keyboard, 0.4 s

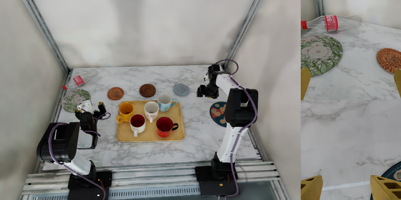R 341 838 614, 0 97 24, 100 3 -9, 54. L -324 794 513, -25 21 95, 96 -10 27, 93. Camera 897, 1 82 57, 100 -1 0

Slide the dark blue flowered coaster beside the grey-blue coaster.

R> d65 f12 s32 k1 e8 z4
